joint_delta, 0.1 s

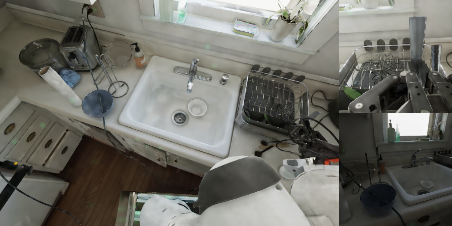R joints -26 3 -44 -137 112 117 43, 371 -500 225, 96 -25 -16, -26 -96 -6, 14. Camera 97 35 815, 45 2 -89, 4 -100 0

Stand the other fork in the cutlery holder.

R493541497509516468482486
